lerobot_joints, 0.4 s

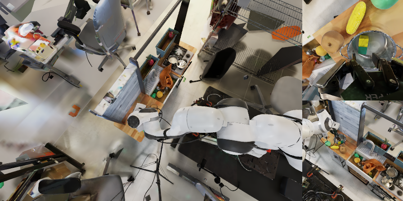R joints 22 67 0 -67 -26 131 67, 706 223 210, 11 -29 -95, 47 86 -20, 46. Camera 558 315 1152, 14 -22 -96, -85 -53 0
{"j1.pos": 21.7, "j2.pos": 67.4, "j3.pos": 0.2, "j4.pos": -67.0, "j5.pos": -25.9, "j6.pos": 131.3, "j7.pos": 67.4, "grip.pos": 52}

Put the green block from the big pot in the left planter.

{"j1.pos": 22.5, "j2.pos": 73.8, "j3.pos": -0.3, "j4.pos": -56.8, "j5.pos": -25.4, "j6.pos": 127.0, "j7.pos": 68.1, "grip.pos": 51}
